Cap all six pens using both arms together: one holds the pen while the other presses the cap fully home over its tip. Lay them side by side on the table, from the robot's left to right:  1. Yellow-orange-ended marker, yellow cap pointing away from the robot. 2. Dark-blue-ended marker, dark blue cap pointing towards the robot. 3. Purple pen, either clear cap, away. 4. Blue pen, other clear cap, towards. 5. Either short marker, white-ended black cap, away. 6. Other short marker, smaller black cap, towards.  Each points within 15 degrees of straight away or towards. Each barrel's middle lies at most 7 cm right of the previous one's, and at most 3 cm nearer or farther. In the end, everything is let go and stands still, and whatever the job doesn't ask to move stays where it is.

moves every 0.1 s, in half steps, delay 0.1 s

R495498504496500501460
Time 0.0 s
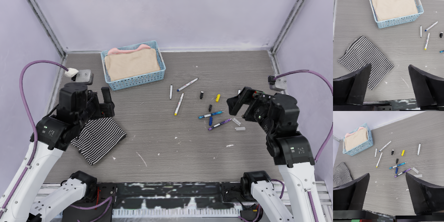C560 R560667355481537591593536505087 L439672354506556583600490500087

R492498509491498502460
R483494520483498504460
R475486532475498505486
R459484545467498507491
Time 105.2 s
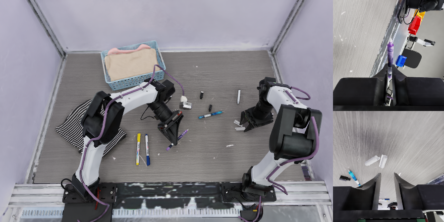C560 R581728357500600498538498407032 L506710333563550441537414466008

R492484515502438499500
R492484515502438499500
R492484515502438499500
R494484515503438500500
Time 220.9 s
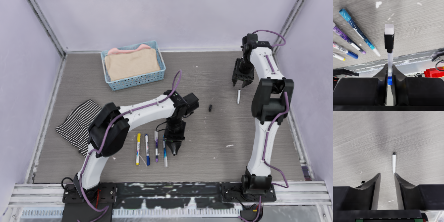C560 R582722410505597523597501475034 L505721328508597476598488485008

R531540515505498496500 L499514533541470518493
R526536509 L496524529539472515493
R522532505 L495528525534476513493
R522520508 L494526524531480508493
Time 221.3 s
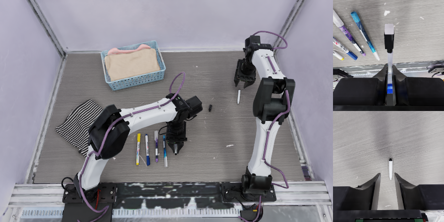C560 R584726412505597525597501477034 L506724330502599487600497494008

R522514508 L496520527528484505493
R524514506 L498518523523488502493
R522514505 L498516520518492500493
R519512504 L499516517517494499493
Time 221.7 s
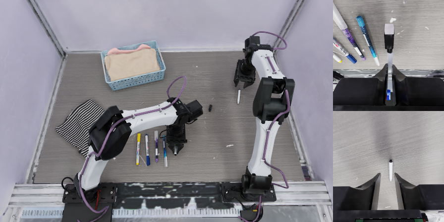C560 R584726413505596526597501478034 L505727331499600493600501500008

R516510500 L497518515516496500493
R512506498 L497512515514496501493
R507502499 L497508515514496501493
L496506514514496501493
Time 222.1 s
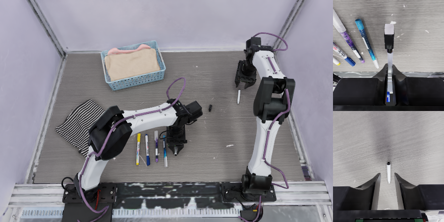C560 R586728413505597526597501477034 L506729331500600494600500501008

L496506514514496501493
L495506512514498501493
L493506511513498502493
L495502510511498501493
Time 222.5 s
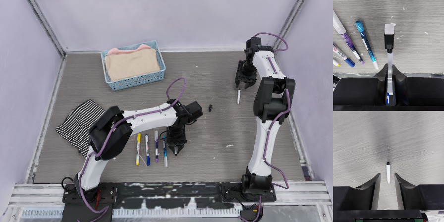C560 R586728413506596526597501477034 L505730332499600496600501502008

L501494510509498498493
L502492509506498498493
L503492503
L500498500
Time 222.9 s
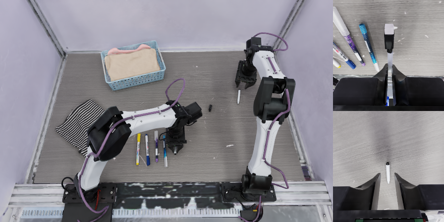C560 R586728413506596526597500477034 L505730333499600501600501503008

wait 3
R498510501500498500500
R499522498
R499534498500496500500
R500542497
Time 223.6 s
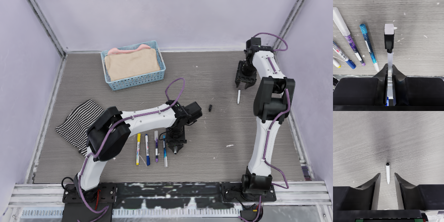C560 R586729413506596526597500477034 L505730333500600501600500503008

R499542498
R498536501
R498532501
R498528501
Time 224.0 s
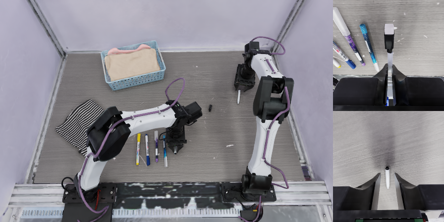C560 R586734412506597525598500478034 L505730333500600501600500503008

R500522500
R500522500
R499524498
R497524497
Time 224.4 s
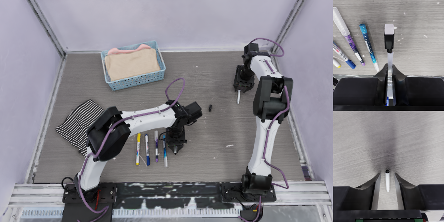C560 R587736413506596526598500478034 L505730333500600501600500503008

R497520497
R497514497
R499514496
R499514496
R499514496
R497514497
R497514497
R497514497
R499514496
R499514496
R499514496
R497514497
R497514497
R497514497500500500466 L501510502
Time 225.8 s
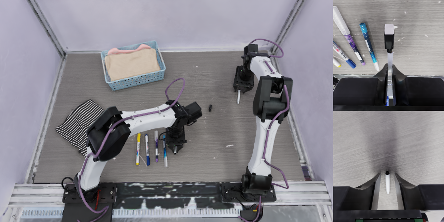C560 R587737413506596526598500478034 L505730333499600500600501503008

R497514497500500500466 L501520502
R496514495498500501477 L501532502
R496514493497500503492 L501542502
R496514493497500503492 L500546500
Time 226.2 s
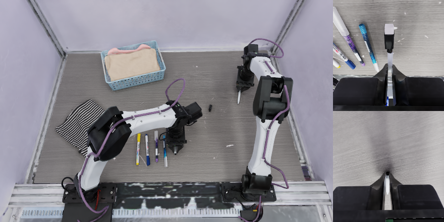C560 R587737413507596527598499478009 L505731333499600500600501503008

R496514493497500503492 L499548498
R495504494 L499536498
R496494493 L500526500
R496472493 L500518500502500499520
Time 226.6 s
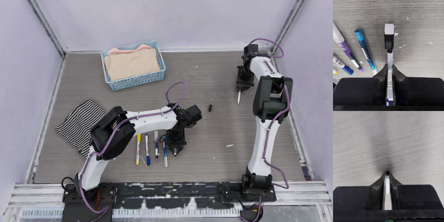C560 R587737413507596527598499478009 L505735333499600500600501503008

R496450493 L499514498500500500520
R495428494 L496514498500500500518
R495408497 L495512497
R496408501 L497498497
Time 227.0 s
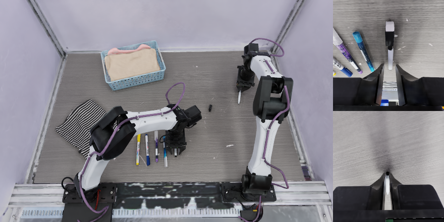C560 R587735413507596525598499478009 L505736333500600500600500503026

R496418495 L500480500
R483434486498498504492 L503458503500506497500
R472442482498496507492 L503438503500510494500
R447444477498490513492 L504430507501524489500
